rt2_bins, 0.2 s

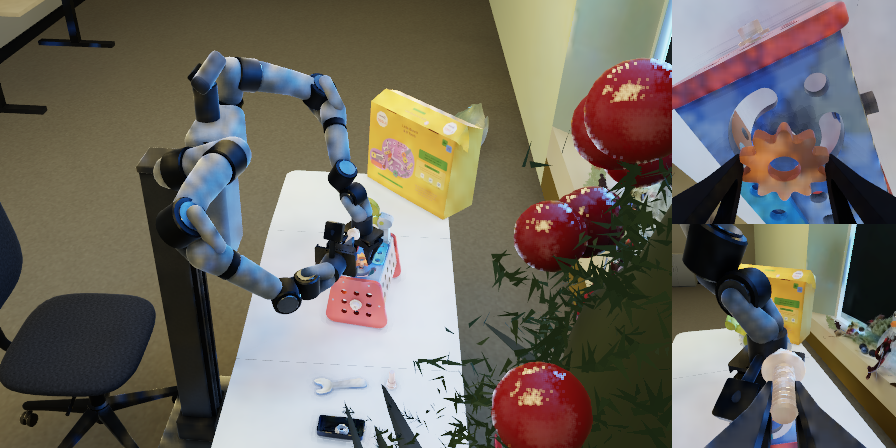R 359 -161 353, 25 97 1, 97 -25 2, 13. L 380 -7 190, 2 -1 -100, -85 52 -2, 52. Camera 500 -1527 1342, -10 82 -56, 99 12 0

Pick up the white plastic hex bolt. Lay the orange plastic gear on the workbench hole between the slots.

0 128 128 128 128 128 128 255 126 127 126 128 128 128 222
